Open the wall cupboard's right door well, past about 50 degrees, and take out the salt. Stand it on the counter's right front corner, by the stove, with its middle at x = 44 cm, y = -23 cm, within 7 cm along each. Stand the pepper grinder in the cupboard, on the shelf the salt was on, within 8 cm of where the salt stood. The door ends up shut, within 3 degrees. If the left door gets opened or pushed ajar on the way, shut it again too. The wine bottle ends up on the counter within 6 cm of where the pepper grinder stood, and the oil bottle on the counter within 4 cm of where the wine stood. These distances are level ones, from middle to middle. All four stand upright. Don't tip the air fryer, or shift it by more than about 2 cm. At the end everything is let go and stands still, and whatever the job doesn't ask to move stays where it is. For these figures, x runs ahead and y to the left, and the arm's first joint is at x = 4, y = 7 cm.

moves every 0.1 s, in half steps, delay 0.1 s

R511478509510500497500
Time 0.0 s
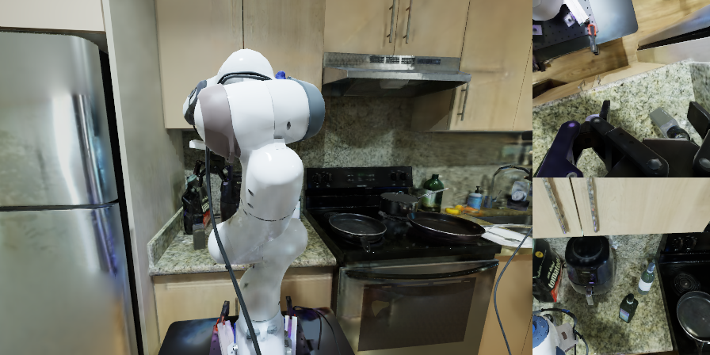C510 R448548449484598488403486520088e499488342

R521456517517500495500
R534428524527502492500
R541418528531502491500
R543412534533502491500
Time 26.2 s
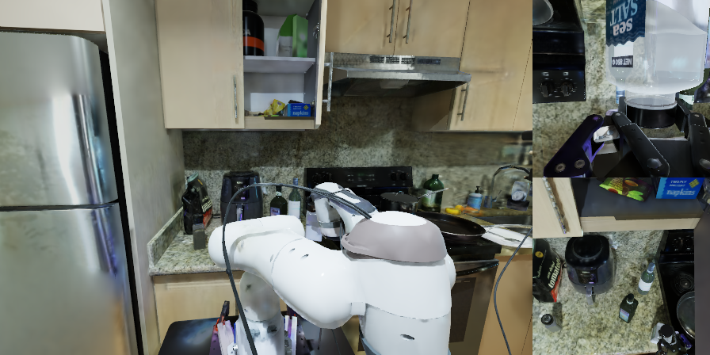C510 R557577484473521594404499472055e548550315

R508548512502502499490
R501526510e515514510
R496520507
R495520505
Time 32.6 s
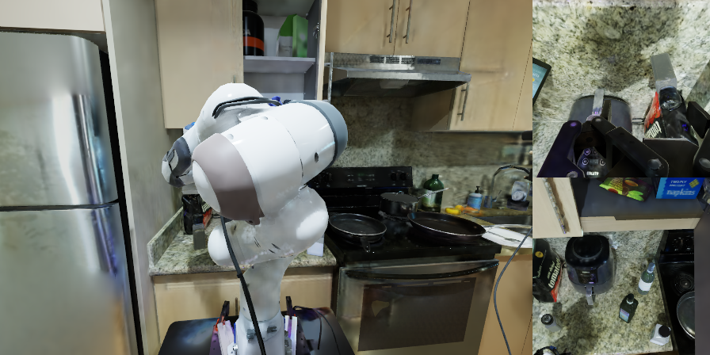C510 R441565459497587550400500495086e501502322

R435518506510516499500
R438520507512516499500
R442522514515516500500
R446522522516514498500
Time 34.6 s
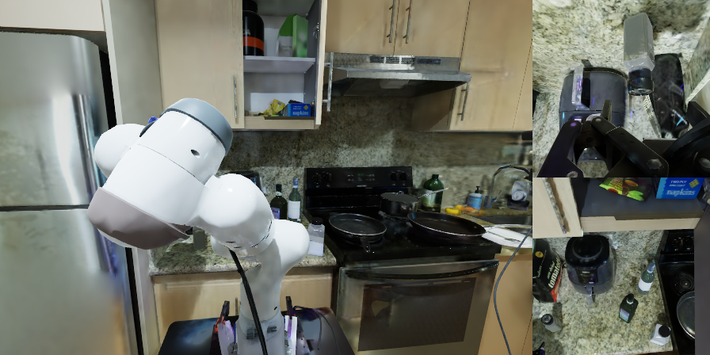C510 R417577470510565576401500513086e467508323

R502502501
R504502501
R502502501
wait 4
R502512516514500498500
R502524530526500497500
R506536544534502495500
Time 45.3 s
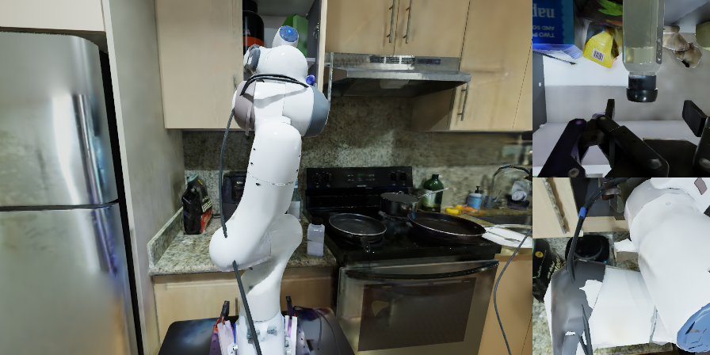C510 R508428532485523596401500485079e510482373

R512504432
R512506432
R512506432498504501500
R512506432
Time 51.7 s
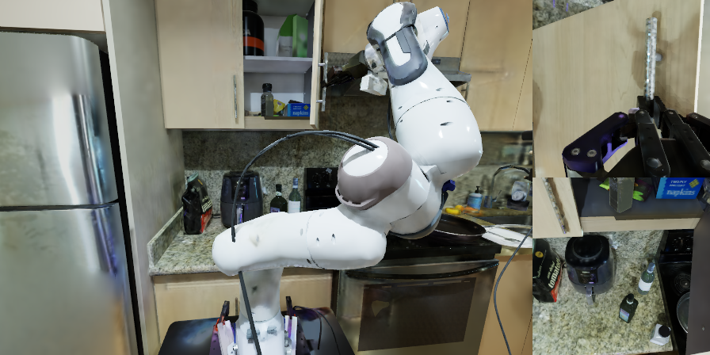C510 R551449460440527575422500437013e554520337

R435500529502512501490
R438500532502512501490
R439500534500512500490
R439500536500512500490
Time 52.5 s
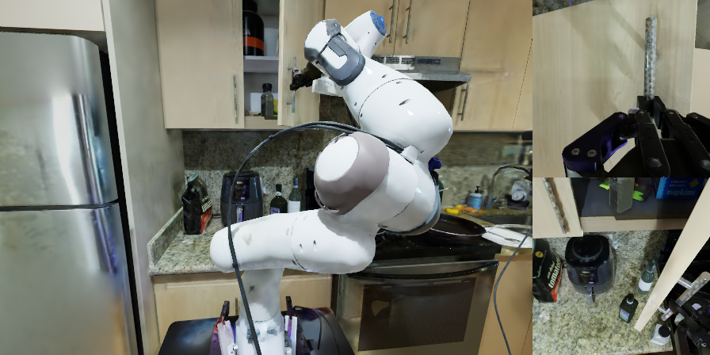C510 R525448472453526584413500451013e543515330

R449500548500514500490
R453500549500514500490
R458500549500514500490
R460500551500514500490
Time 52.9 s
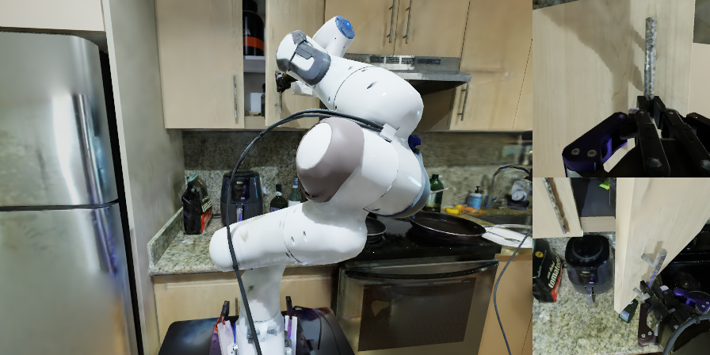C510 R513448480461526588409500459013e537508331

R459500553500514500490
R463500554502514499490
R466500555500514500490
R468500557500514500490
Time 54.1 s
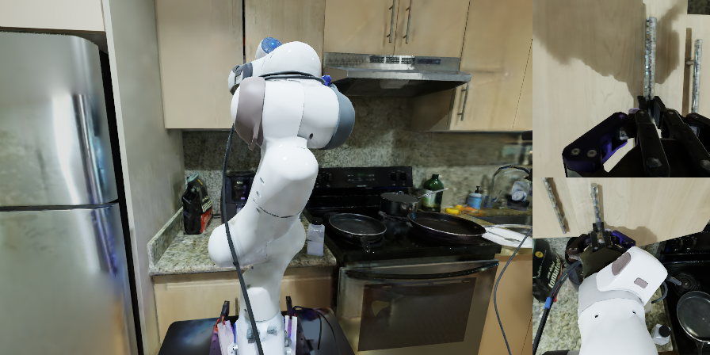C510 R490448516485526595401500484013e511486351

R493500556500512500490
R497500540500510500490
R500500531498508501490
R503502526498508501490
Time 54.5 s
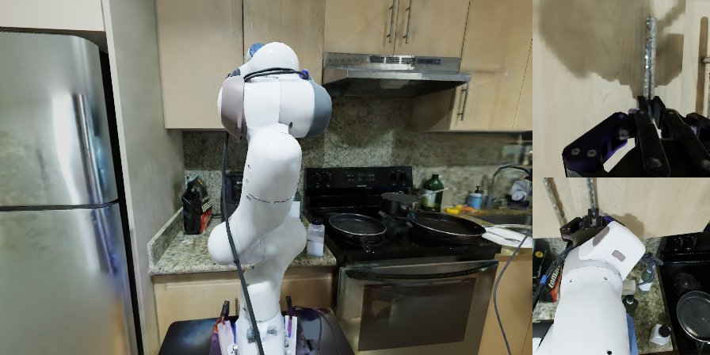C510 R487448525491526596400500491013e505483359

R504500528500506500490
R503500526
R504502515500504500490
R507502510
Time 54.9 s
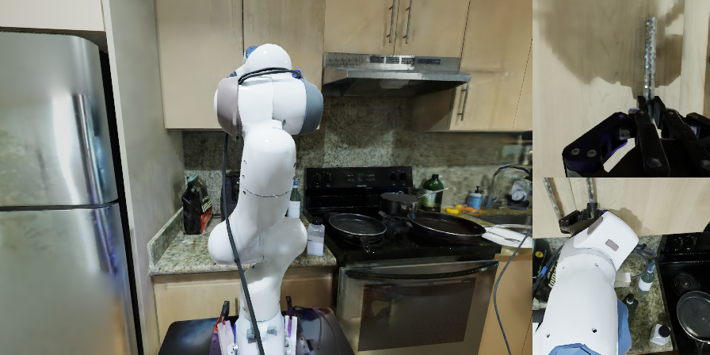C510 R486448530493525596400500493013e502482363

R508502512498506501490
R507502517
R505502519
R506502513499504498490
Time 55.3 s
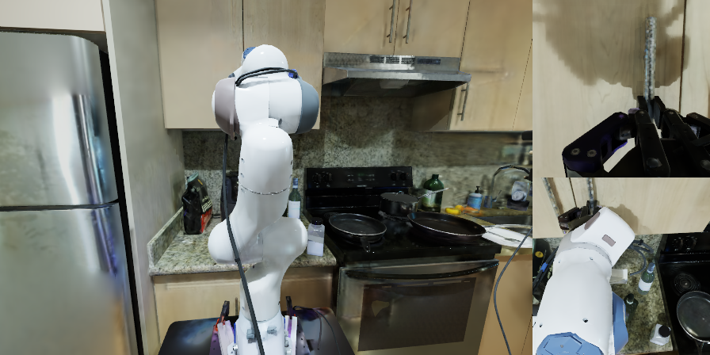C510 R486448532495526597400500495013e501481365

R508502506
R507502504
R507502504
R507502504
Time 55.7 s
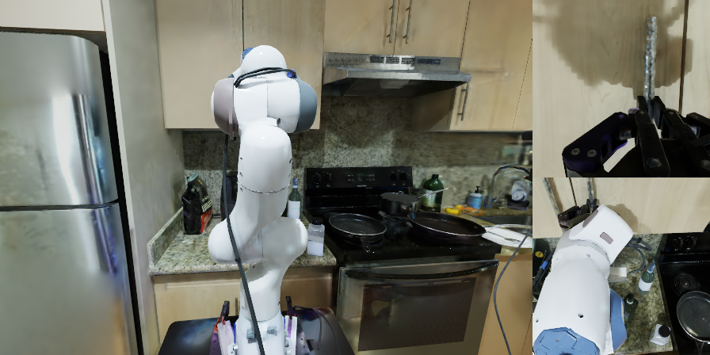C510 R486448533496526597400500496013e500481366

R507502504
R507502504
R507502504
R507502504
R507502504498502501518
R507500504498502501518
R507500504498502501518
R501500502500500500510
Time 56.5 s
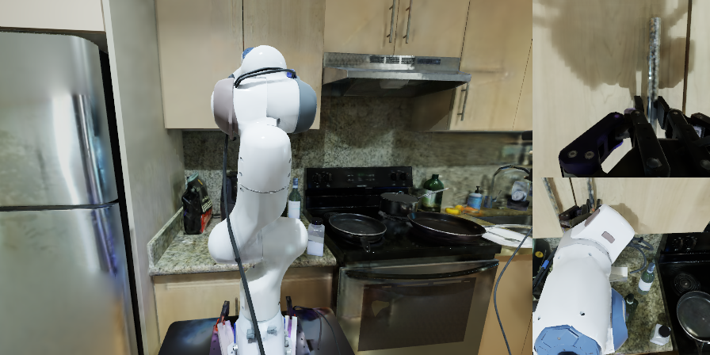C510 R487448533497526597400500497030e500481365

R501506475
R505510453
R516526439496500501500
R523538448494502500500
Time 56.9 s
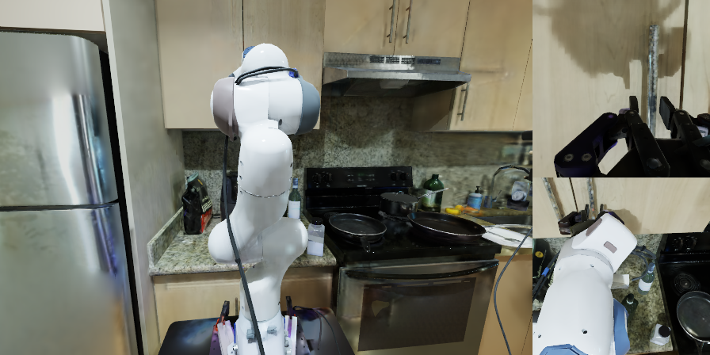C510 R488451525496527596400500496031e502483360

R530550467494500500500
R532552474494500500500
R534556482494500500500
R531554485494500500500
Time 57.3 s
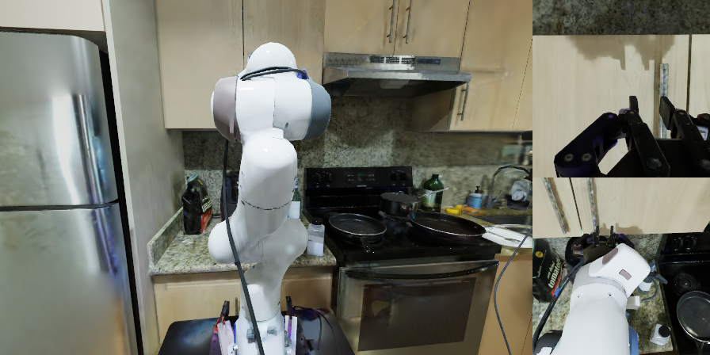C510 R495462520498532595400500498031e504485352

R531556491492500500500
R532556495492500500500
R533554499492500500510
R533554499494500502510
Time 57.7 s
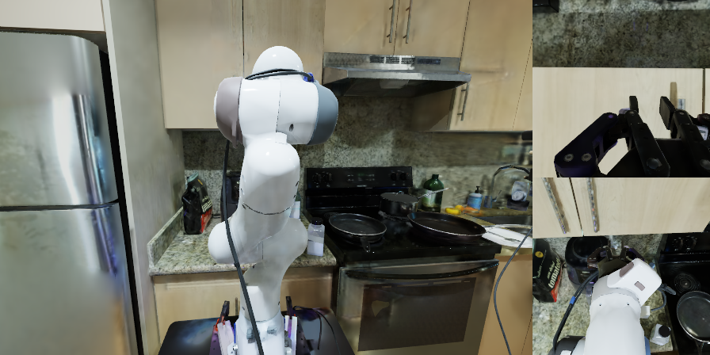C510 R503474519499538593400501499033e506486349

R532554501494500502513
R530556504494498500505
R531554506492498500510
R533554505492500500506
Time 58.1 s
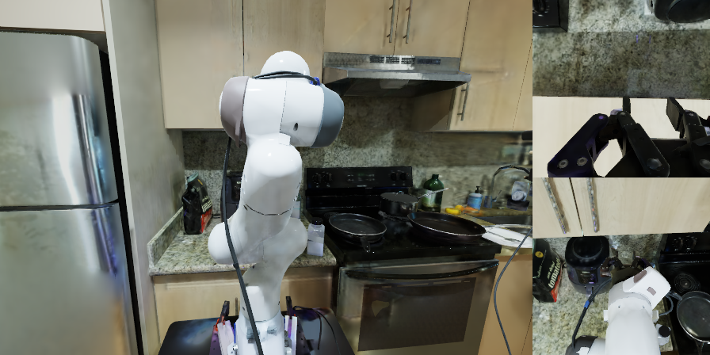C510 R510486520499543590400500499047e508486349

R531556508492500500511
R531556508492500500507
R534554509492500500511
R531554508492502500506
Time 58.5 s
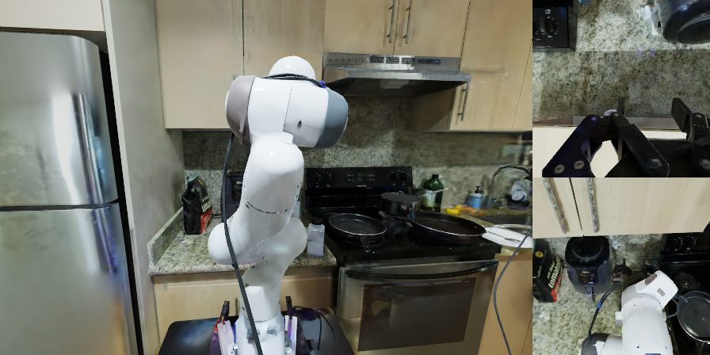C510 R517498521500549587400500499059e510486351

R531554508492502500511
R532554510492500500507
R532554512490500501510
R530554512488500501500
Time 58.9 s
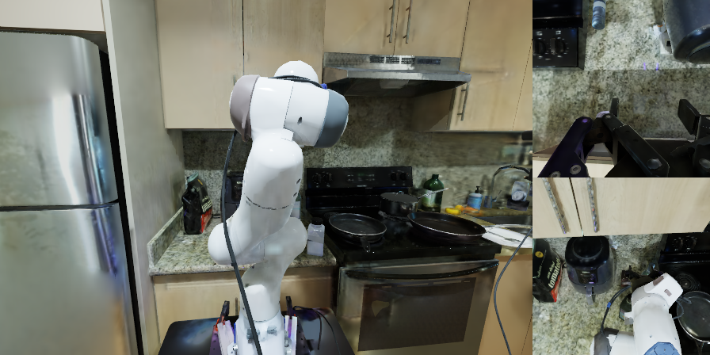C510 R525510523501555584400500501071e511485355

R529556513488502501500
R530552512488502501500
R531554514485502500500
R532554516484502501500
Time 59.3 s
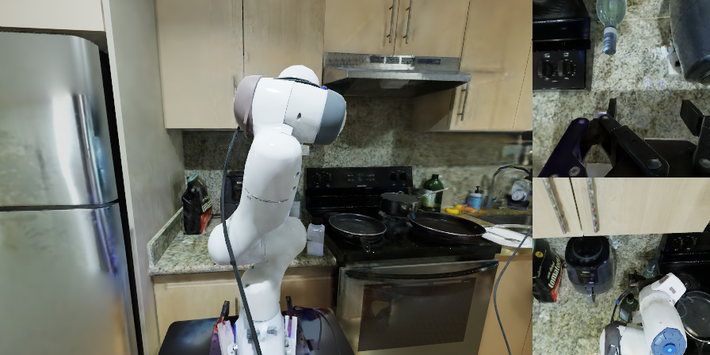C510 R531523525502563578400500503076e512484361

R528552519480502502500
R526554520480502502500
R527552521478504502500
R527550521480504502500
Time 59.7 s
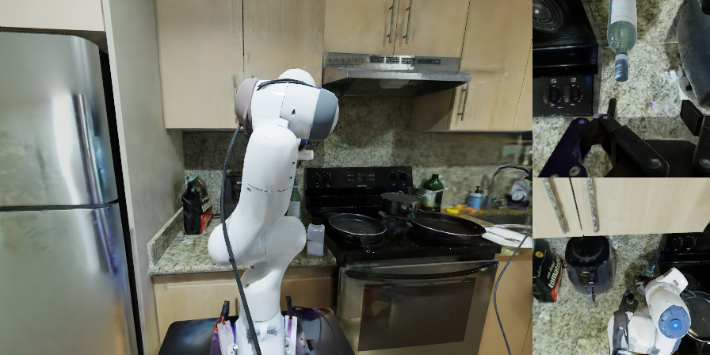C510 R538535529504574567400500505076e511482370

R515528517488502501500
R510522514490500501500
R511528509488500501500
R513528515486502502500
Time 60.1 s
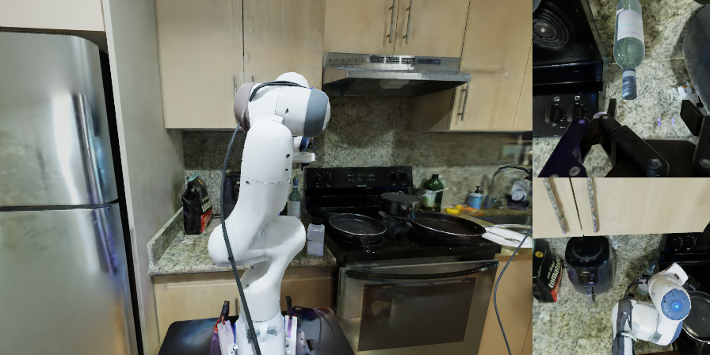C510 R541542531504581559400501507076e509481378

R509520516490502503500
R505514509492502502500
R506512507
R500510508496500501500
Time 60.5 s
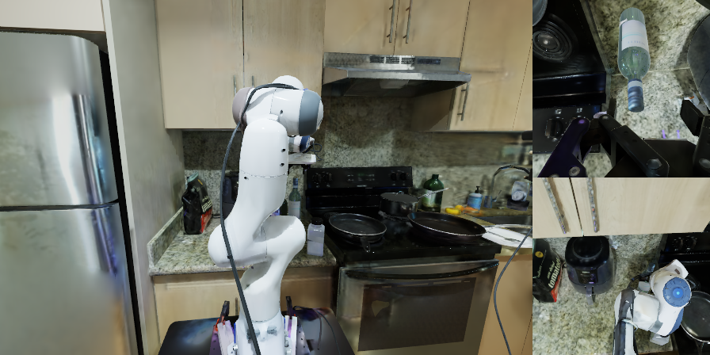C510 R543546534505584554400500508076e507481384

R503512510496500501500
R503510510494500502500
R503510510494500502500
R502506506
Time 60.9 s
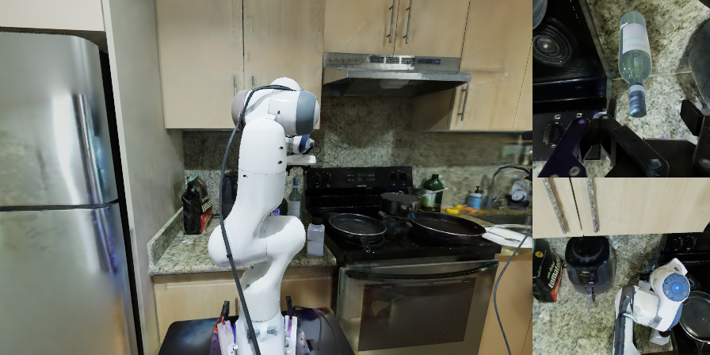C510 R543548535504586551400500508076e506482388

hold
hold
hold
hold
hold
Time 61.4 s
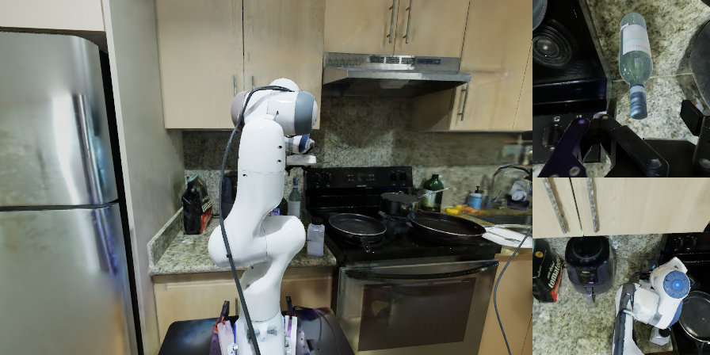C510 R543549536504586551400500508076e505482390

hold
R501512516
R504524534
R506534552499500498492
R507534554499500498492
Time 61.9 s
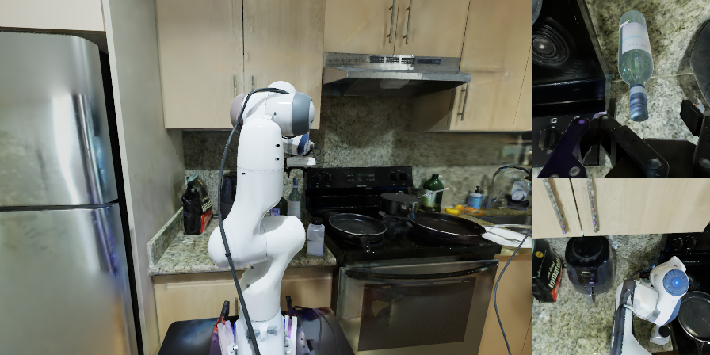C510 R544553541504586551400500508074e503483396

R505534548500500500490
R509534545
R506538544500500500493
R504534543
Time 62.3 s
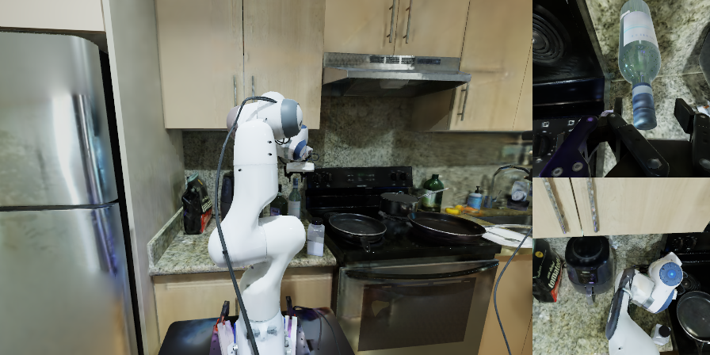C510 R545561551504586550400500508063e499486408

R504522528
R504518520
R503518518
R504520520
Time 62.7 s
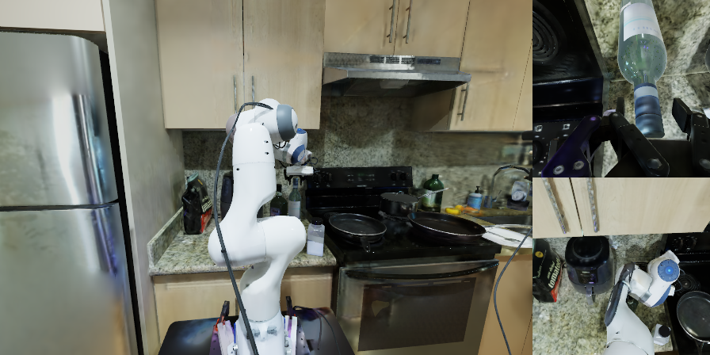C510 R545566555504586550400500508059e498489414

R502510514502502499460
R501502502502500499460
R499500498500500500460
R499502498500500500460
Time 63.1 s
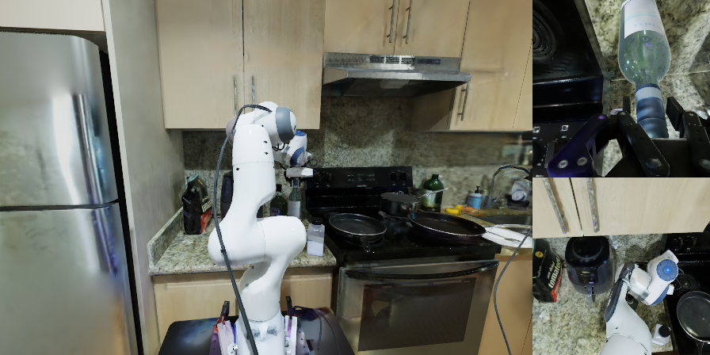C510 R545567557504586551400500508037e497490416

R501502502500500500463
R501502502500500500471
R500492500500500500471
R500482500500500500471
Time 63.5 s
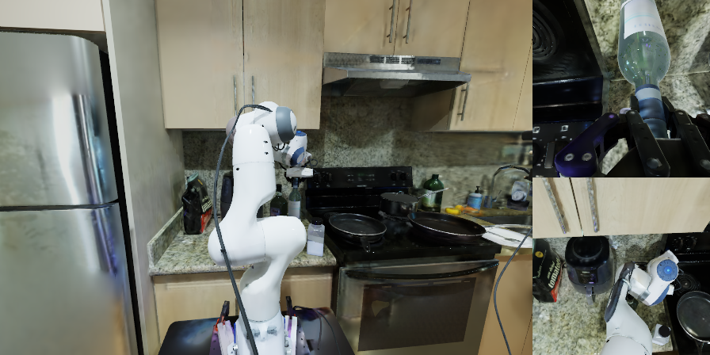C510 R545567557504586551400500508030e497490416

R500474500
R501466502
R502476501
R502488501
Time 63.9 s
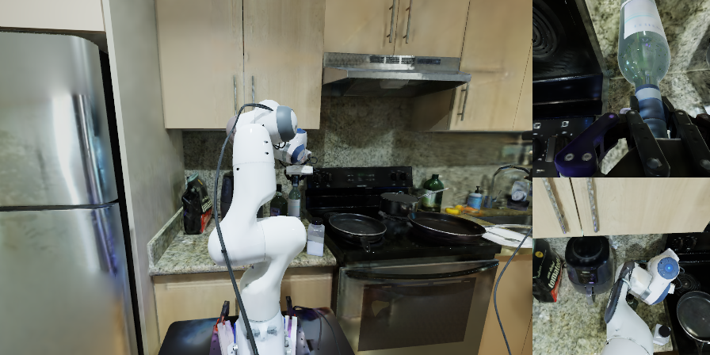C510 R545563557504586551400500508030e498490415

R502494501
R503492503
R503490503
R503490503
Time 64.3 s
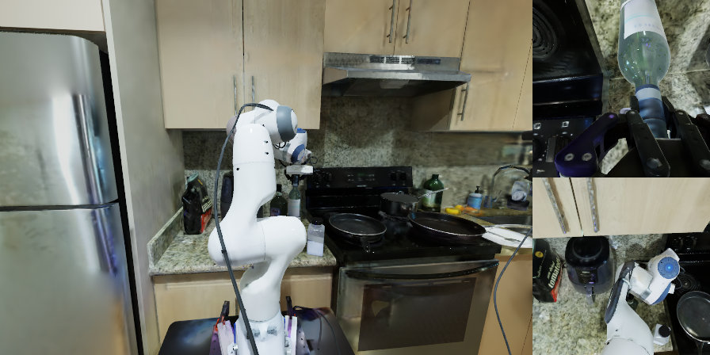C510 R545563557504586551400500508030e498489415

R501492502
hold
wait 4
R485488492
R469478486500496500490
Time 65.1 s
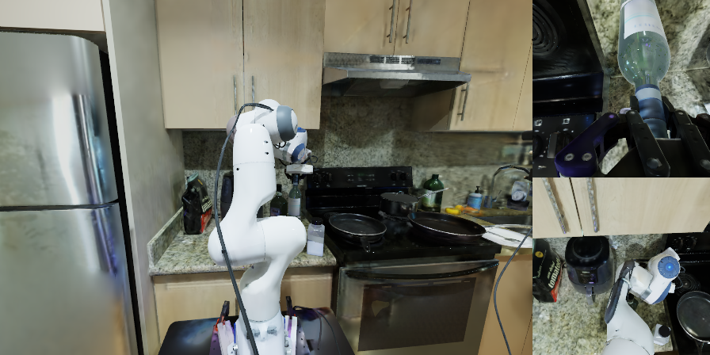C510 R545562557505586551400501508030e498489413

R448478477501492502490
R442488473499490502490
R440498471500490500490
R439496474500490500490
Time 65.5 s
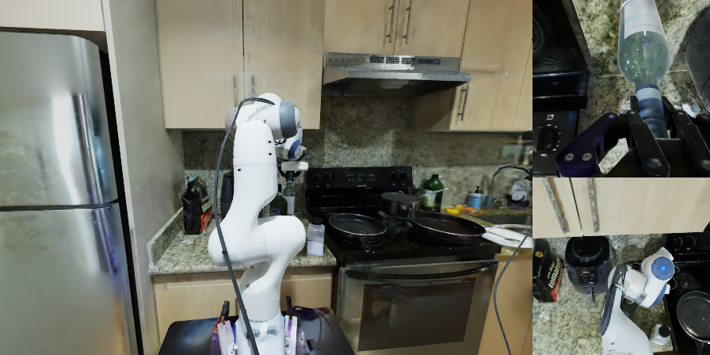C510 R533558552500586551400500501030e499486406

R439498474502490499490
R439500474500492500490
R438500472502492499490
R438500472500490500490
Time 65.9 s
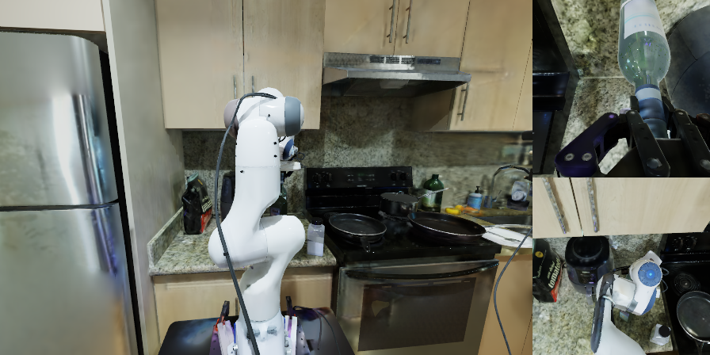C510 R519558546497586551400500494030e500483398

R441500469502490499490
R443500466500492500490
R443500462502494499490
R446500457500492500490
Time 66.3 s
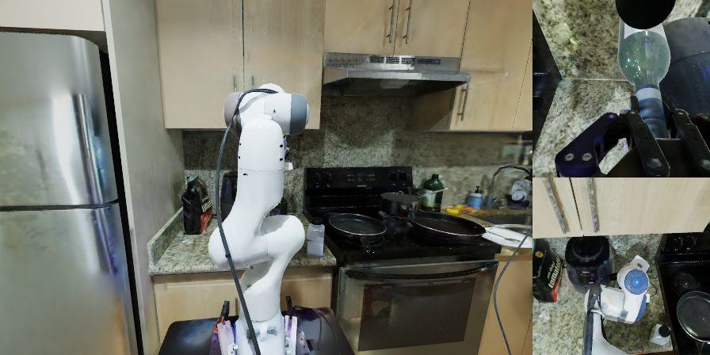C510 R507558539493586550401500487030e502482390

R451500453502494499490
R455500450500494500490
R458500447
R463500444500498500490
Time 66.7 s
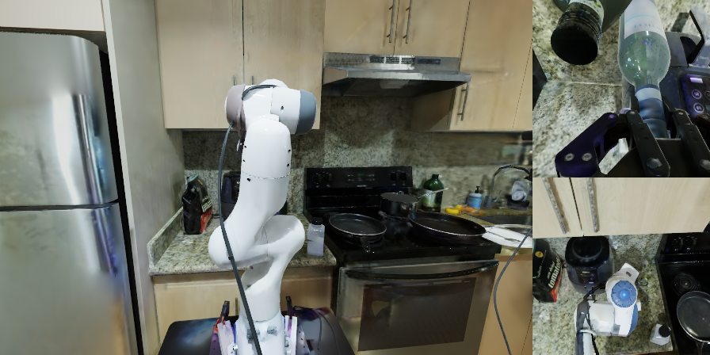C510 R497558529491586550401499483030e505481379

R469500440
R472498439502498499490
R476500438
R480500435
